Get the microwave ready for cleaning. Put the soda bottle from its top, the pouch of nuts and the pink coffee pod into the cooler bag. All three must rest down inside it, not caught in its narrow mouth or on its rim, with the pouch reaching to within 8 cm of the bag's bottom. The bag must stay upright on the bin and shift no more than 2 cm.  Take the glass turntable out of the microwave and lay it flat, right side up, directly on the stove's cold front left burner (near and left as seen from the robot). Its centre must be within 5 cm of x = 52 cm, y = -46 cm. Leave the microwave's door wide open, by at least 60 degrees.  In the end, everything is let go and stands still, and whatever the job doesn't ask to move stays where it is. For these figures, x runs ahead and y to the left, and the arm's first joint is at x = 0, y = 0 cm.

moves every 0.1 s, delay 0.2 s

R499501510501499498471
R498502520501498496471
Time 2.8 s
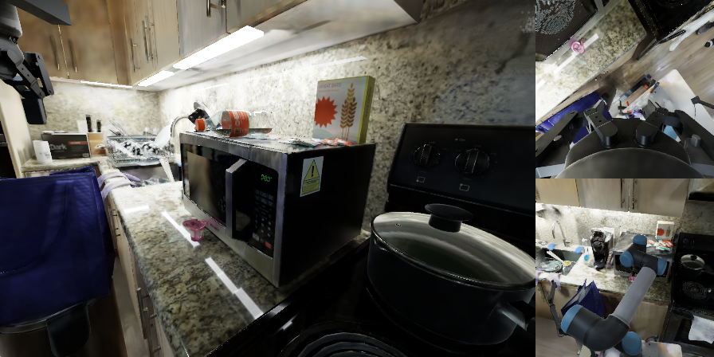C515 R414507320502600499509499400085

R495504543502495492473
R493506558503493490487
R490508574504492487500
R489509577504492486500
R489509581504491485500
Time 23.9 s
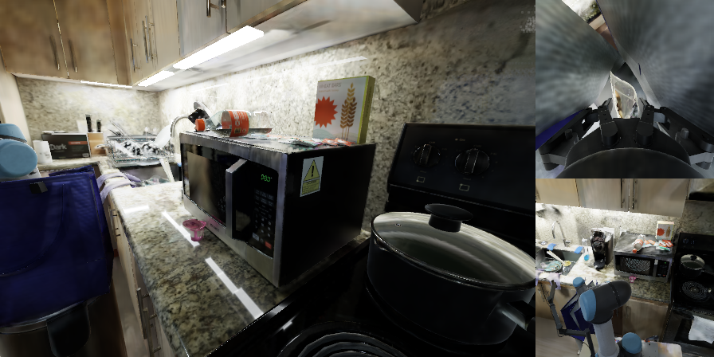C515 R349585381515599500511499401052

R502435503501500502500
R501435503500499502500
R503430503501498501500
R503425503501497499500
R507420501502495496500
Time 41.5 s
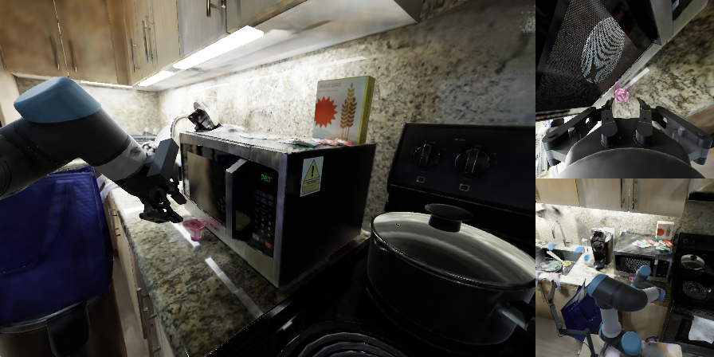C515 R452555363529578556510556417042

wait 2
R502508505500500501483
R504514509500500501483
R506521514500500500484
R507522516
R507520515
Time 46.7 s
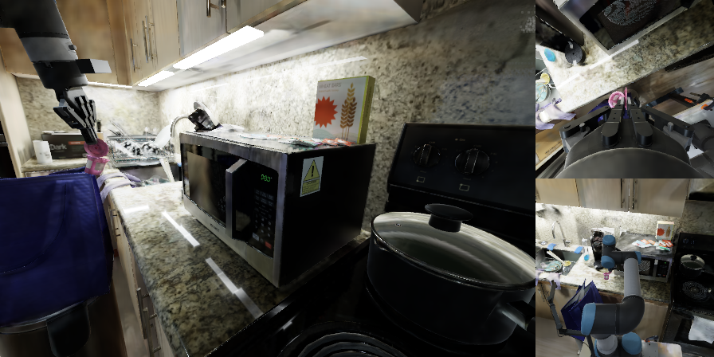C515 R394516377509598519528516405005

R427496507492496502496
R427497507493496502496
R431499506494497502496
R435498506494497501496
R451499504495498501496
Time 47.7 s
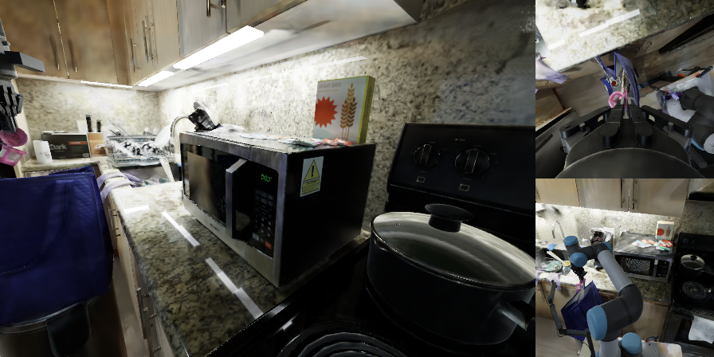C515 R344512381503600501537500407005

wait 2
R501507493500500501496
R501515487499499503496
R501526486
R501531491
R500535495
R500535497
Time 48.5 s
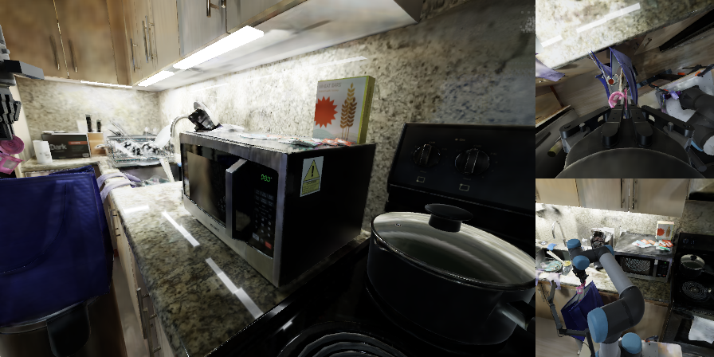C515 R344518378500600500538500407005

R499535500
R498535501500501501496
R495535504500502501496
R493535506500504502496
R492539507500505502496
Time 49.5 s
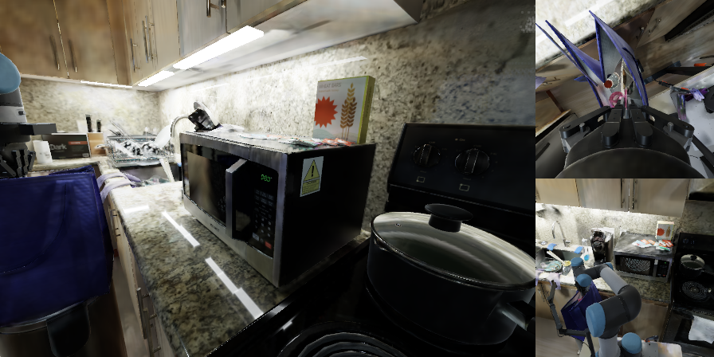C515 R340554381495600500528501404005

R490548499499508506496
R490548499498508506496
R489545499499506506496
R489542499499505506496
R490537498500503505496
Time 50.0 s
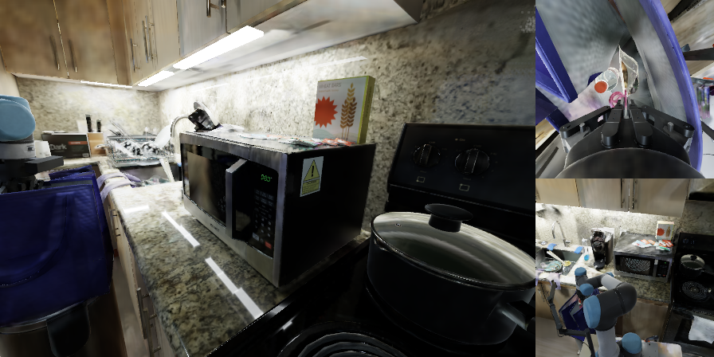C515 R336573381487599499518501402005

R492534498499502504496
R492531498
R492531499499500503496
R491528498
R492526498499500503496
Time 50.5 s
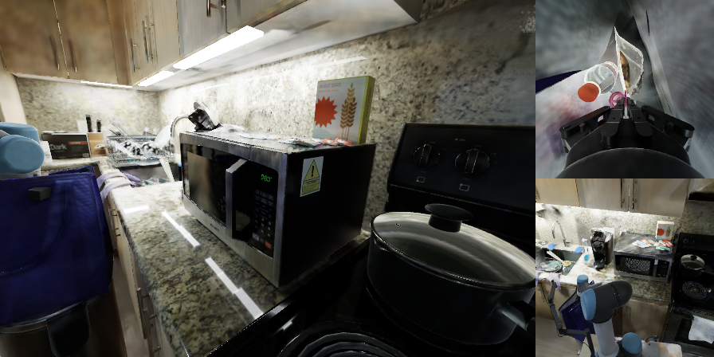C515 R332588381481598499514502401005

R495517497
R498509498
R500502498
R500502498
R500502498
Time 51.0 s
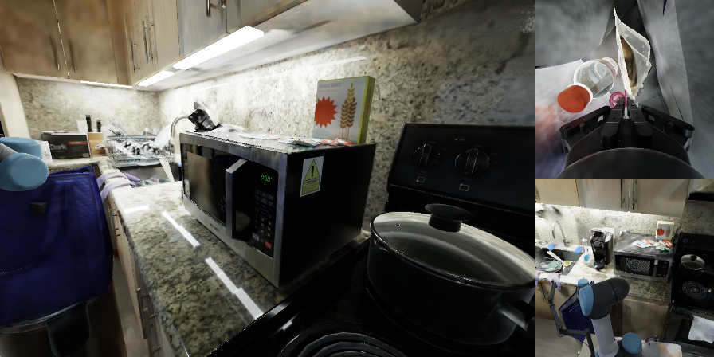C515 R329596381478598498514502401005

hold
hold
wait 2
R500500500500500500540
R500500500500500500540
R500500500500500500540
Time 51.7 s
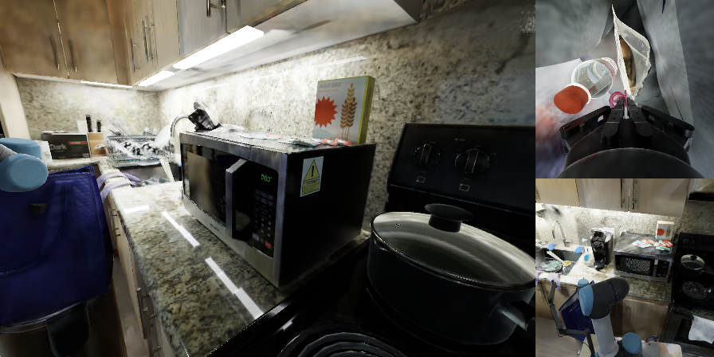C515 R329596381478598498514501401005

R500500500500500500530
R500500500500500500518
R500500500500500500506
hold
hold
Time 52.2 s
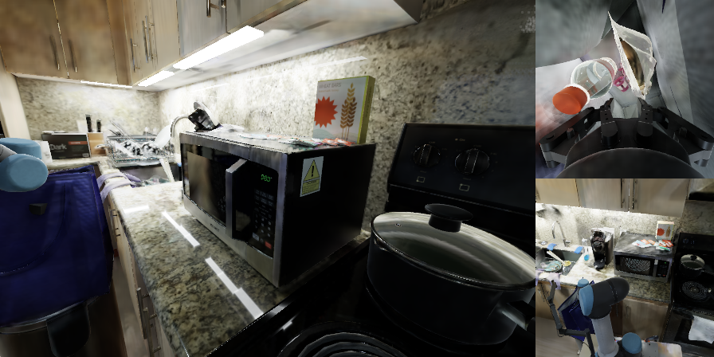C515 R329596381478598498514501401046

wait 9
R503490500500500499500
R506481500501500498500
R511463501501500496500
R514454501501500495500
R517441502501499493500
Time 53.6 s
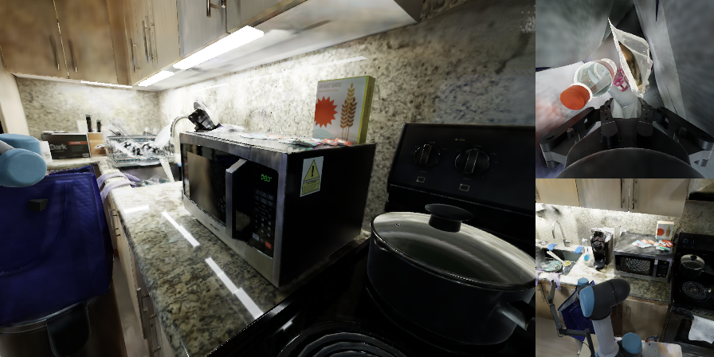C515 R330592380479598498514501401046

R517438502501498492500
R515431503501498492500
R513428502501498492500
R511422502501498492500
R510420501501499493500
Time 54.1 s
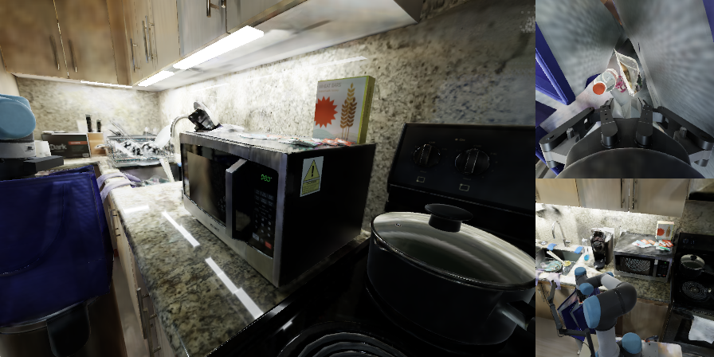C515 R337567380490599498516499401046

R518424497502501491500
R528430493503502489500
R548440486503505484500
R561446482503506481500
R574458477503509480500
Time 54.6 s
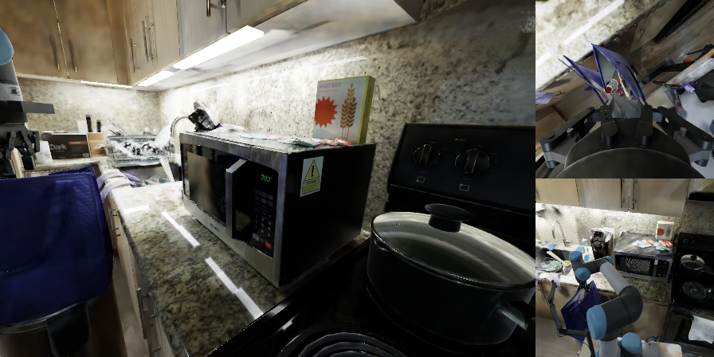C515 R347536379505600499515498401046

R577464477502509481500
R582476477500511483500
R583482478499511484500
R584489478499511485500
R583491478499511486500
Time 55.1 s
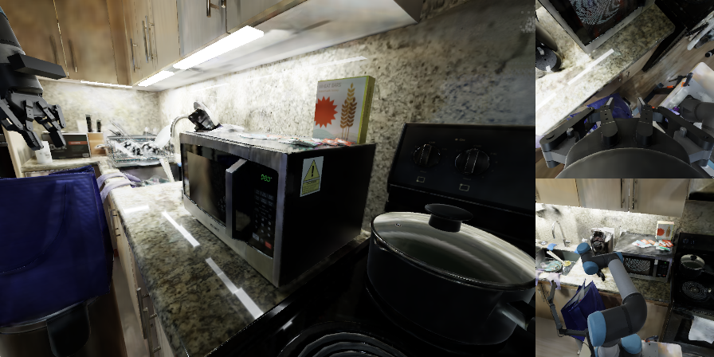C515 R384520369535594497499497400046

R584493477499511486500
R584492477498512487500
R584493477498512486500
R583494478498512487500
R584497478498511487500
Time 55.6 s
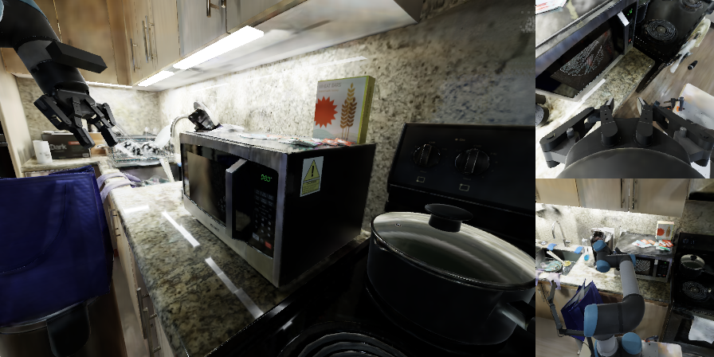C515 R418517360551585488482497402046

R584499478498511488500
R577509478498509489500
R569517478499507491500
R557528480499504495500
R551532482499503497500
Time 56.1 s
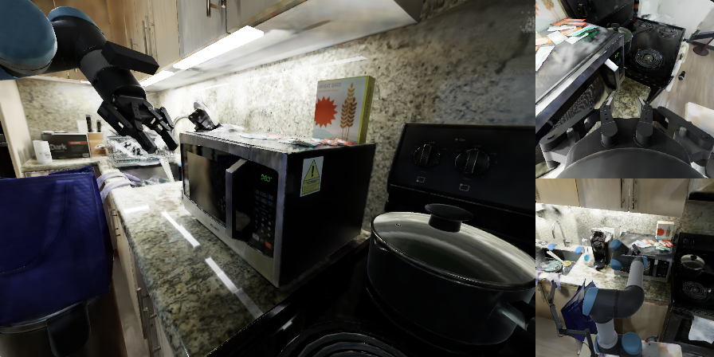C515 R455517350564573476465499406046

R536530487
R525524490
R511512496
R504505498
hold
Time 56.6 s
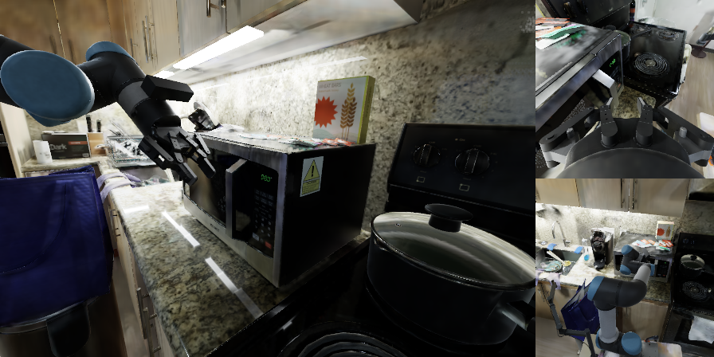C515 R473529344566570473462500407046

hold
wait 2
R504503499501499500538
R509507497501499500538
R513512494500500500537
R514514493500500500525
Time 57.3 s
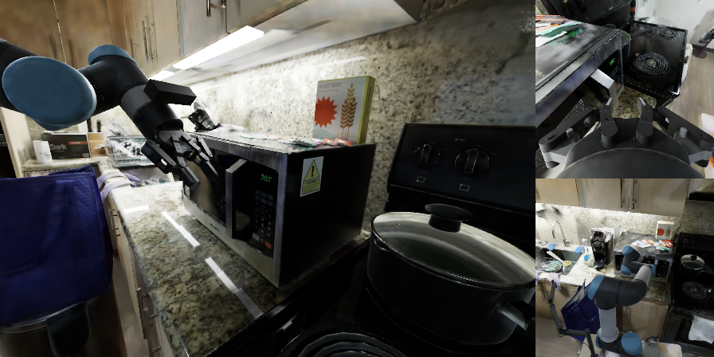C515 R474531343566571474463500407054

R513514494500500500513
R512513495
R510512496
R510513495
R509513493
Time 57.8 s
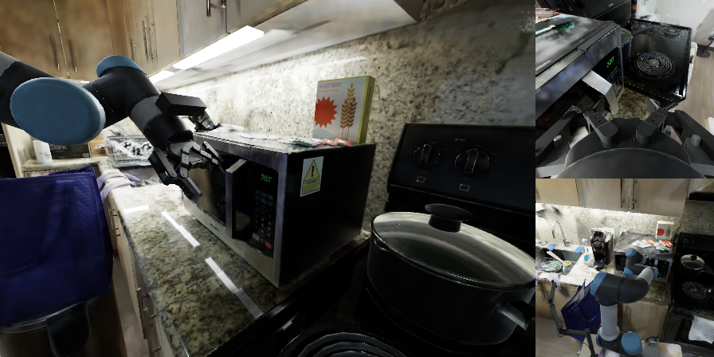C515 R480536341566571475463501407085

R509513492
R498509488498504501500
R488508483498507502500
R500500500500500500500
R500500500
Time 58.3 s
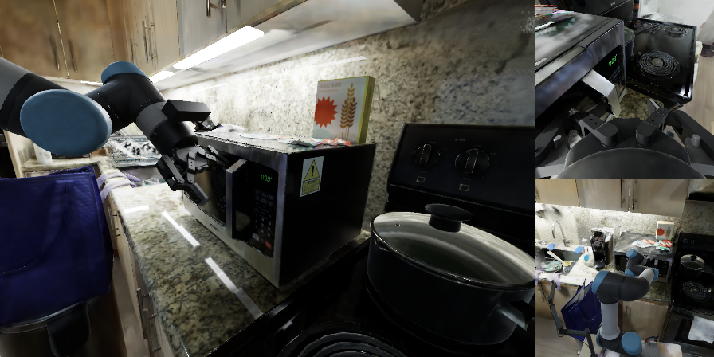C515 R481537342567570476464502407085

R510497507500497499500
R511497502
R504501500
hold
hold
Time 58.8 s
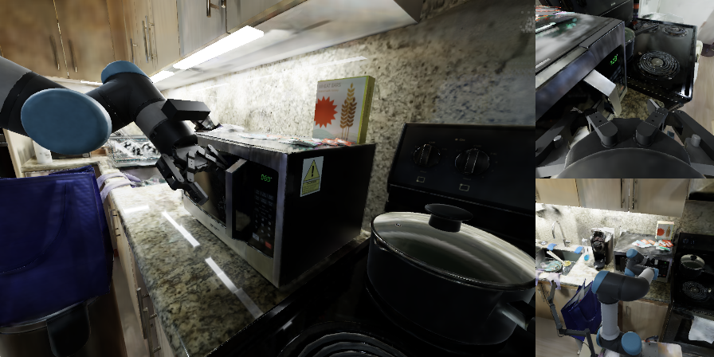C515 R482537342567570476464503407085

hold
R502502498499501501500
R504504496
R505505495
R505505495499501501500
R504505495
R504506495498501501500
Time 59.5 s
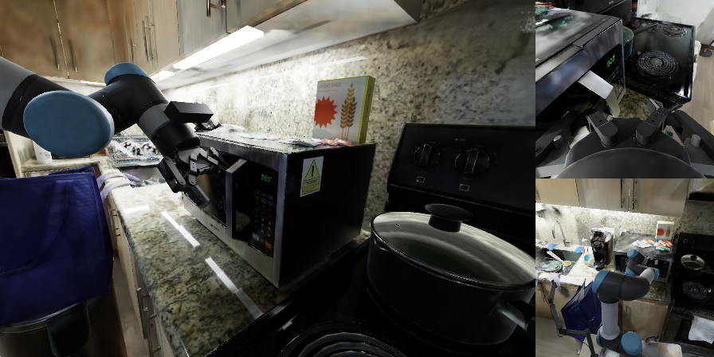C515 R483539341566571474463501407085

R503504497
R501503499
hold
hold
hold
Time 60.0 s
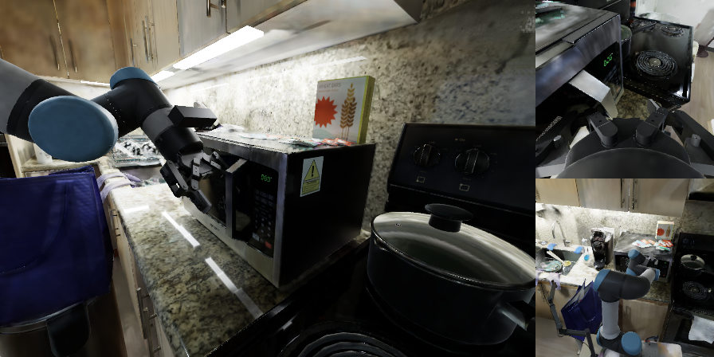C515 R484540340565571473462499408085

R493499497500502500500
R487499493501504500500
R480499490501506500500
R500500500500500500500
R500500500
R506500503
R502497501
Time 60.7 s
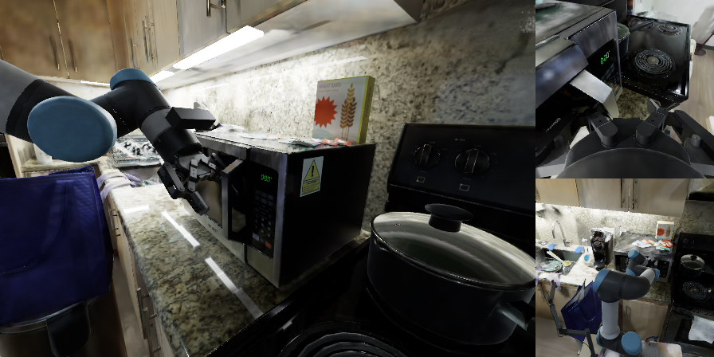C515 R483541339564571471460499408085

R503499502
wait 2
R498498499
R497498499
R496499498500501500500
R496500498
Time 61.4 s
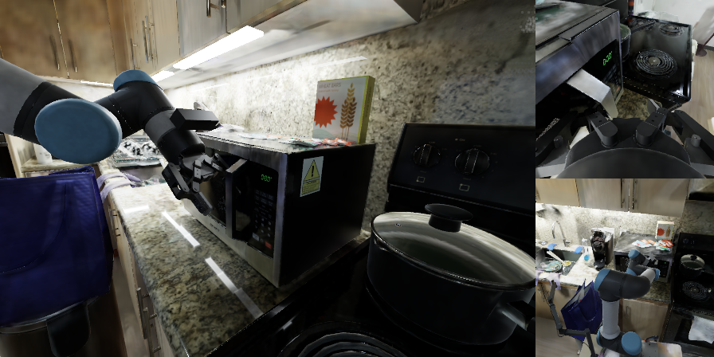C515 R484541339564571471460499408085

R496499498
R496499498500501500500
R495499498
R494499497500502500500
R490498495499503500500
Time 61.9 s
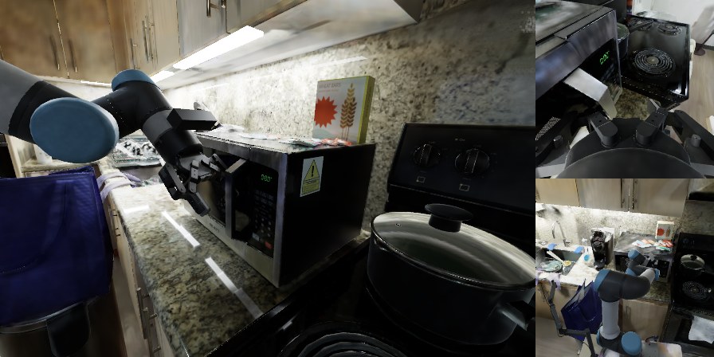C515 R483541339564571471459499409085

R488498494499504500500
R484498492499505500500
R483499492500505500500
R472499487500508500500
R463499484500511500500
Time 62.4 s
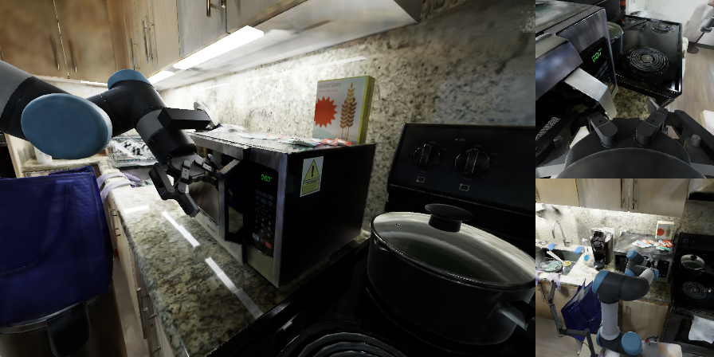C515 R478541336562571466453499412085

R448498481500516500500
R440498482500519499500
R433498484500521499500
R432499487500521499500
R431499492501521500500
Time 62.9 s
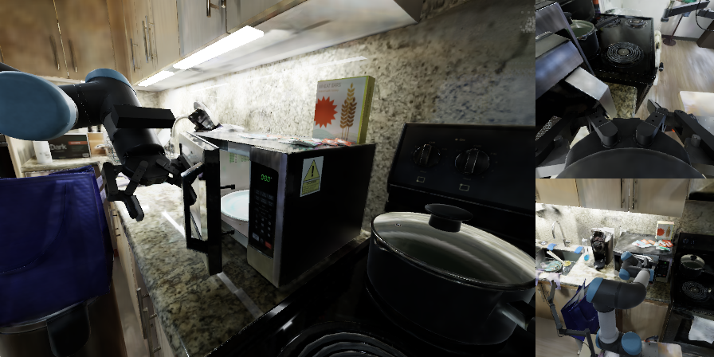C515 R456541329552571452433498426085

R431498496501520499500
R432497501501520499500
R432497505500520499500
R433498510500521500500
R433499514500521500500
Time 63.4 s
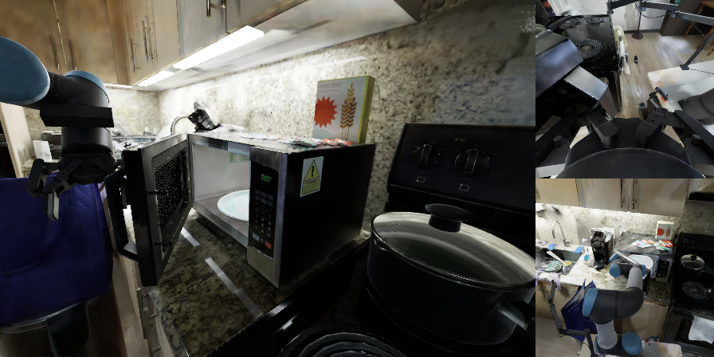C515 R429541326536571439415499448085

R434499519501521500500
R435499523501521499500
R437499528500521499500
R439500530500520500500
R441500535500520500500
